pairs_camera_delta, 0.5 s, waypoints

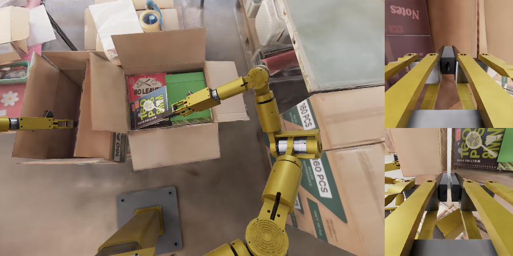R -104 -51 773, -82 27 51, 56 15 82, 5. L -473 -15 818, 51 -1 86, 86 -8 -51, 0. Camera 1139, 8 -26 -96

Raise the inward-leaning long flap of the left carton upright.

R: position x=+16 y=-15 z=-23 rotation rx=+0.2 ry=-0.2 rz=+0.3 grip=-5 | L: position x=+25 y=-8 z=-20 rotation rx=+0.1 ry=-0.2 rz=-0.1
